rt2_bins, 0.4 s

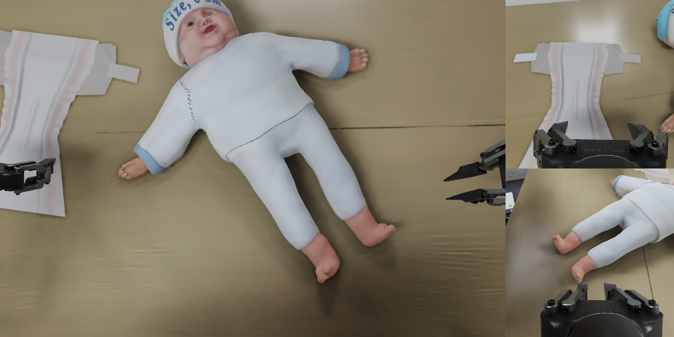R 337 -237 152, 5 59 -80, 100 0 6, 23. L 434 374 83, 57 -13 -81, -20 -98 2, 87. Camera 101 44 948, 33 -1 -94, -4 -100 0

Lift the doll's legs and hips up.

0 134 142 129 118 133 172 244 146 134 123 131 138 130 59
